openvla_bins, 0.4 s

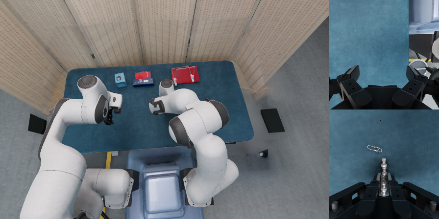R 8 -18 1228, -1 40 92, -18 90 -39, 10. L -281 29 893, -1 40 92, -1 92 -40, 85. Camera 1149, 2 -39 -92

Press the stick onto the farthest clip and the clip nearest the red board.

128 128 128 128 128 128 0 128 128 128 128 128 128 255
